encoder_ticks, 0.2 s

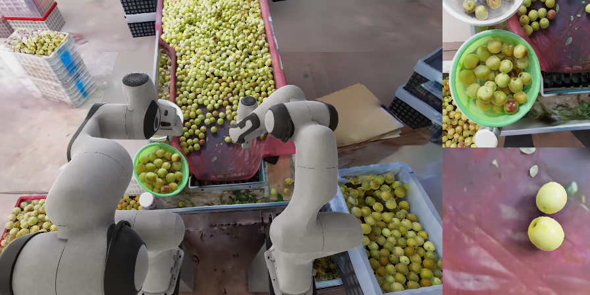R joints 3 51 10 -106 -20 156 -21, 598 -101 105, 2 -1 -100, 100 6 2, 53. L joints 0 -39 0 -158 0 120 46, 334 252 470, 3 1 -100, -1 -100 -1, 78. Camera -200 28 1242, 54 -1 -84, 1 -100 2
2085,2626,2158,845,1823,3823,1812,53,2051,1600,2049,250,2054,3418,2568,78

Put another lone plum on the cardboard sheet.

2087,2656,2165,890,1829,3804,1808,54,2051,1600,2049,250,2054,3418,2568,78
